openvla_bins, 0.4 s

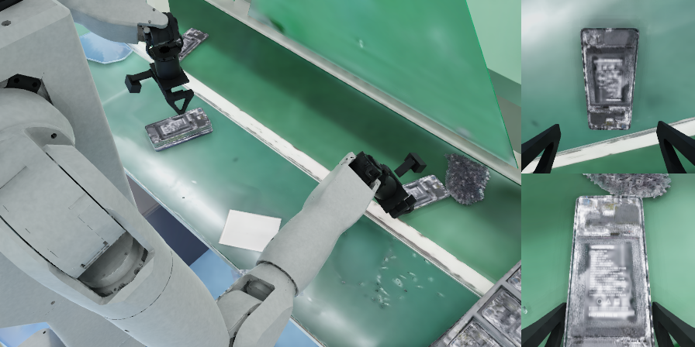R 340 61 1217, 60 31 74, 39 69 -61, 75. L -219 -187 1260, 0 62 78, -45 -70 56, 89. Camera 997, 0 -62 -78

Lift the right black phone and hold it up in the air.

129 129 121 128 126 127 153 128 128 128 128 128 128 255
